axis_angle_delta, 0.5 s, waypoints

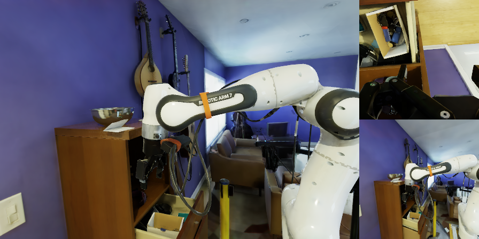R 472 112 419, 13 3 -99, 2 100 3, 87. Camera 117 612 715, 42 -90 -12, -91 -42 -4

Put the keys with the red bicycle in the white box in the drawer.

position: 0.3 -9.4 13.4; rotation: -0.10 -0.97 0.21 8.7
